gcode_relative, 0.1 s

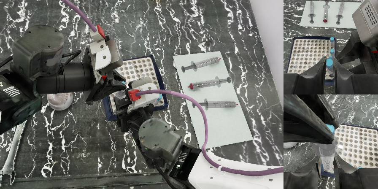R 271 -14 128, 88 44 -20, 45 -89 0, 21. L 276 -10 201, 28 -92 -28, -96 -29 -2, 14. Camera 23 15 703, 41 -13 -90, 1 -99 14

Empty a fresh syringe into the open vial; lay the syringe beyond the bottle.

T1 G91 G1 X0.1 Y0.0 Z0.4 A0.0 B0.0 C0.0 S0.0
T2 G91 G1 X0.8 Y-1.3 Z14.2 A-1.4 B-1.7 C-0.2 S0.0
